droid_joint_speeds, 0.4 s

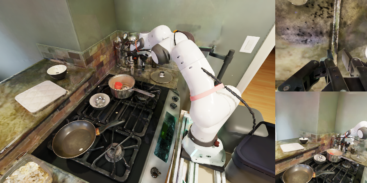R joints -32 51 -21 -74 19 129 101, 521 -577 23, 6 -10 -99, 37 -92 12, 24. Camera 156 477 699, 28 -70 -66, -93 -37 0

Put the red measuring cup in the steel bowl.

[-0.02, -0.53, 0.11, -0.29, -0.23, -0.19, -1.18, 0.73]
